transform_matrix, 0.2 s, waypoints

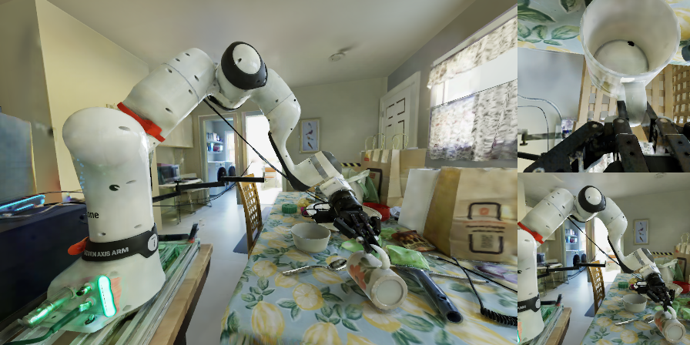R 583 9 112, -3 -85 -53, 100 -3 -1, 19. Camera 278 -375 347, 6 99 -9, 100 -6 -3
matrix: 0.005 0.999 -0.032 0.583 0.530 -0.030 -0.848 0.009 -0.848 -0.013 -0.530 0.112; gripper: 0.019

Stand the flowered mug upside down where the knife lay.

matrix: -0.001 1.000 -0.005 0.588 0.544 -0.003 -0.839 0.007 -0.839 -0.004 -0.544 0.101; gripper: 0.004
